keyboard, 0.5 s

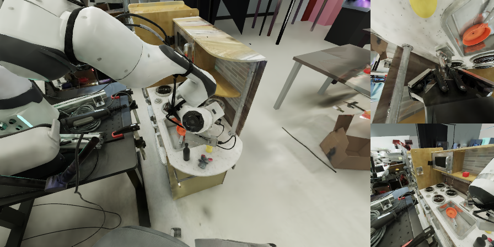R 119 570 603, 28 64 72, -94 4 34, 26. Camera 662, 0 71 70, 100 0 0

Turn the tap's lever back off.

> d19 f6 w6 i5 e12 j13
